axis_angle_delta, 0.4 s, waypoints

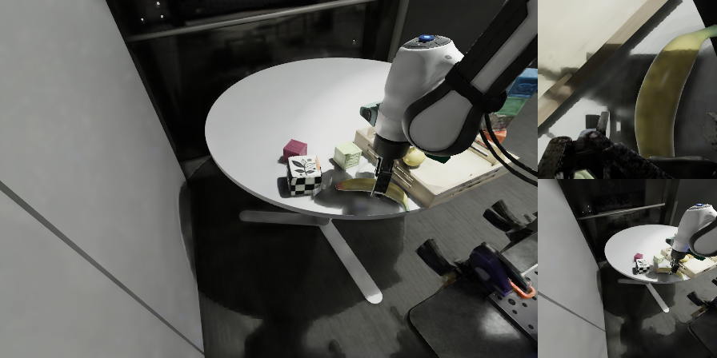R 461 114 26, 0 0 -100, -70 72 0, 87. Camera 141 525 527, 66 -25 -71, -41 -91 -7

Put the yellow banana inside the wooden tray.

position: 0.1 0.0 -0.1; gripper: 3.4
